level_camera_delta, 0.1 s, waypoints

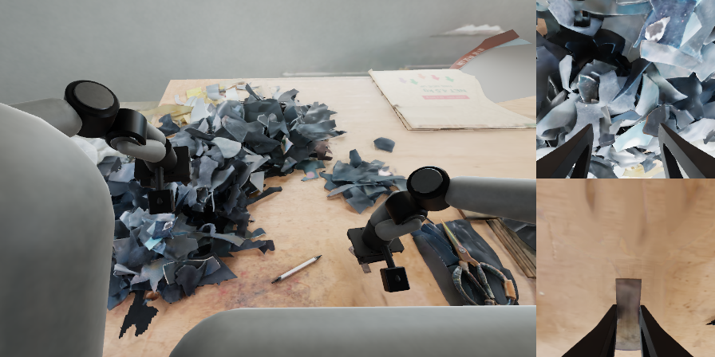R 227 583 300, 0 100 0, -99 0 -14, 17. L -215 436 410, -7 96 26, -98 -3 -18, 52. Base. Camera 628, 0 72 70, 100 0 0

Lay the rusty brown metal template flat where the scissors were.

R510514497499504498483 L499499501501500501502
